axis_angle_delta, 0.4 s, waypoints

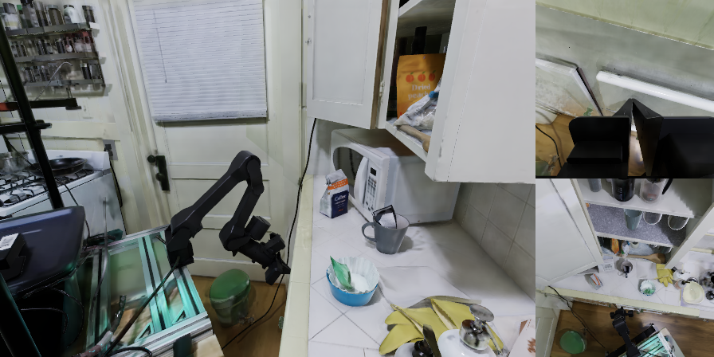R 322 -92 -109, 68 -41 -60, -43 -89 13, 0. Camera -73 -691 510, 45 82 -36, 87 -50 -4

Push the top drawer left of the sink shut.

position: -1.3 0.6 0.9; rotation: 0.29 0.96 0.01 1.6; gripper: 1.4
